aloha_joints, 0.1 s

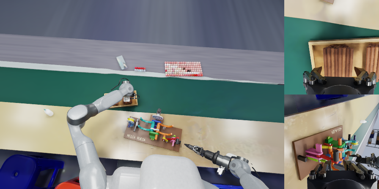R joints -11 -30 -65 124 -61 32 34, 253 -248 191, 40 78 -49, 8 50 86, 34. L joints -24 -59 76 -71 33 -31 57, 633 192 53, 25 6 -97, -16 99 2, 88. Camera 69 37 1256, 44 2 -90, 8 -100 1
[-0.424, -1.021, 1.328, -1.248, 0.575, -0.546, 0.986, 0.98, -0.198, -0.529, -1.143, 2.160, -1.060, 0.555, 0.602, 0.38]

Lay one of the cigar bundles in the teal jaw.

[-0.441, -1.033, 1.376, -1.234, 0.563, -0.533, 0.953, 1.00, -0.198, -0.529, -1.143, 2.160, -1.060, 0.555, 0.602, 0.39]
